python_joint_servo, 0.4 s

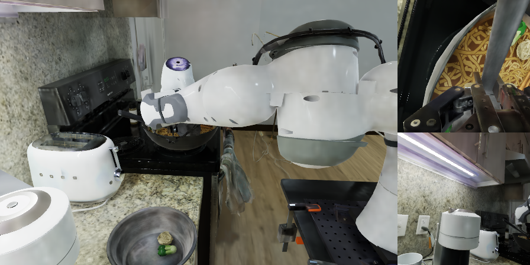R joints 36 77 -74 -104 74 144 99, 619 -392 109, 20 -55 -81, 25 -77 59, 19. Camera 462 489 491, 4 -91 -41, -100 -5 0
arm.servo_j([0.620, 1.349, -1.294, -1.814, 1.296, 2.517, 1.732])
arm.gripper.move(0.019)

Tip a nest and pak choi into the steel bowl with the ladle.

arm.servo_j([0.732, 1.337, -1.302, -1.911, 1.317, 2.538, 1.746])
arm.gripper.move(0.000)
